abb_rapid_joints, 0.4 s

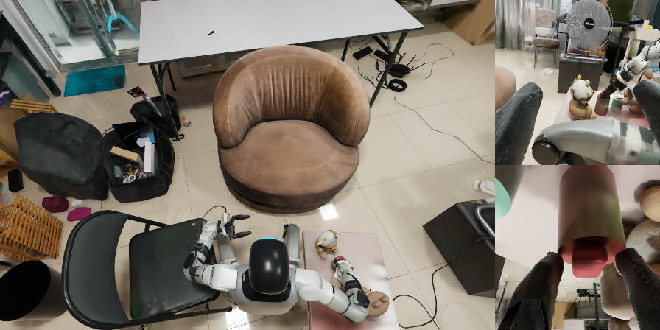R joints 29 -63 4 1 -96 -21 18, 158 -371 374, 44 -25 -86, 49 87 0, 39. L joints -15 46 -26 12 -61 -12 -74, 248 73 564, 11 -98 15, -99 -9 13, 66. Camera -171 46 1637, 56 3 -82, 5 -100 -1
T_ROB_R: MoveAbsJ [28.9,-63.1,4.1,0.8,-95.9,-20.9,17.9], vmax, fine, tool0;
T_ROB_R: g_MoveTo 39.4;
T_ROB_L: MoveAbsJ [-15.3,45.9,-26.4,11.9,-61.0,-12.2,-73.9], vmax, fine, tool0;
T_ROB_L: g_MoveTo 65.8;

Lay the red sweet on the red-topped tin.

T_ROB_R: MoveAbsJ [35.2,-65.9,0.2,-4.9,-92.4,-20.2,19.4], vmax, fine, tool0;
T_ROB_R: g_MoveTo 39.9;
T_ROB_L: g_MoveTo 65.6;
